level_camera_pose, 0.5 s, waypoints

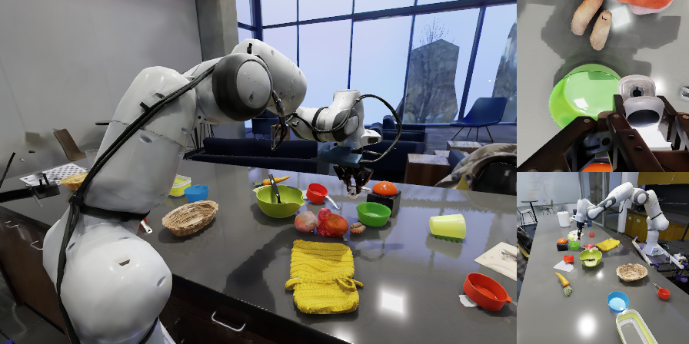R 317 363 814, 17 98 12, -66 2 75, 32. Camera 504, -2 33 95, 100 6 0
R579591453517598512434502575032

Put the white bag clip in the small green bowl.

R592596455517598511444500583000
